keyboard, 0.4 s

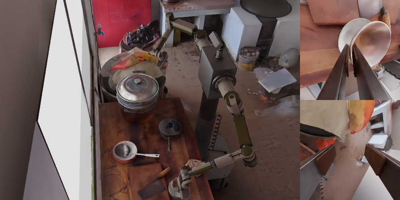R 130 1616 2112, 18 79 58, 44 -60 67, 59. L 202 1791 965, -6 95 32, -14 -33 93, 6. Camera 1932, 0 70 72, 100 0 0

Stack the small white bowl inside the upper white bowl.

L> f12 w1 x5
